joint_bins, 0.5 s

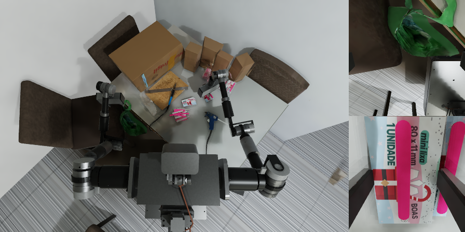R joints 143 -92 -105 -53 11 105 -18, 587 -213 19, 0 0 -100, 52 -86 -1, 48. L joints -110 -88 102 -112 -10 132 -17, 458 415 113, -1 -2 -100, 2 -100 2, 82. Camera 9 15 1354, 29 0 -96, 2 -100 0

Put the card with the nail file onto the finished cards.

127 128 128 126 129 128 128 197 128 128 128 128 128 128 128 254
